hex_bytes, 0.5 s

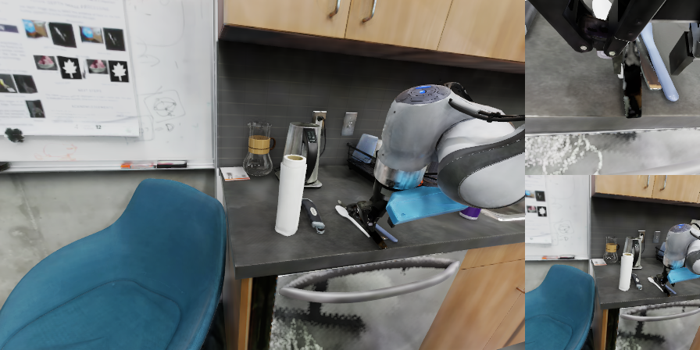R 325 313 486, 21 93 30, 97 -25 7, 48. Camera 370, 3 38 93, 100 -7 0

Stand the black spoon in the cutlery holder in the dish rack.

7EE7EF89C8227CD80B93F
